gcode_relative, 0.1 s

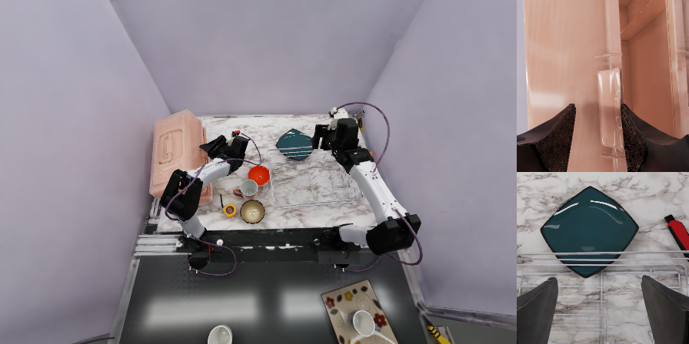R 380 -231 265, 88 13 -46, 12 -99 -7, 75. L 386 284 192, 66 73 -18, -1 -24 -97, 43. Camera -167 41 950, 49 0 -87, -1 -100 0

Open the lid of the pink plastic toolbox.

T1 G91 G1 X8.4 Y-6.3 Z-9.8 A-1.5 B1.5 C1.1 S68.9
T2 G91 G1 X-0.8 Y4.7 Z7.7 A-1.5 B-0.2 C-0.1 S42.0
